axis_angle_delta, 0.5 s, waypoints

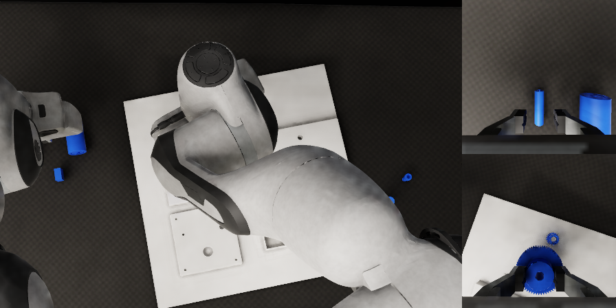R 568 75 57, -1 4 -100, 50 -86 -3, 33. L 541 391 32, -1 1 -100, 19 -98 -1, 35. Camera 276 35 1121, 21 0 -98, 0 -100 0

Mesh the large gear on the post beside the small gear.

right position: 0.2 0.2 -0.4; rotation: -0.97 -0.23 -0.11 2.2; gripper: 2.3
left position: 0.3 0.2 -0.2; rotation: -0.55 -0.76 -0.34 1.1; gripper: 3.5
